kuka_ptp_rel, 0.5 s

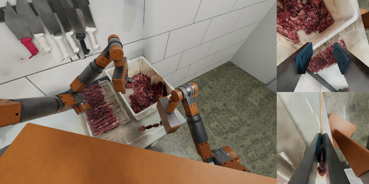R joints 128 -99 -120 -92 15 128 103, 336 -77 156, 1 1 -100, -90 -43 -1, 2. L joints -129 -93 135 -106 -36 130 18, 450 171 268, 0 -4 -100, -99 -13 0, 39. Torso joints 293. Base. Head 12 54. Camera 60 11 810, 57 11 -81, 20 -98 1

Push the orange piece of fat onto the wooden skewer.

R: PTP_REL {A1 -7.86, A2 2.86, A3 -3.00, A4 10.56, A5 -2.87, A6 -17.79, A7 -2.61}
R: GRIP(0.0)
L: GRIP(39.4)
